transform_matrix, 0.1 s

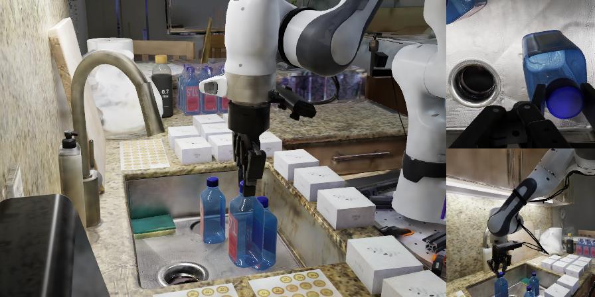R 500 41 109, 0 -3 -100, 20 98 -3, 29. Camera 875 772 459, -39 -87 -32, -91 41 0
matrix: -0.980 0.199 0.000 0.500 0.199 0.980 -0.029 0.041 -0.006 -0.029 -1.000 0.109; gripper: 0.029

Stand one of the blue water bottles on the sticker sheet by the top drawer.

matrix: -0.982 0.190 0.001 0.498 0.190 0.982 0.001 0.047 -0.001 0.001 -1.000 0.187; gripper: 0.010
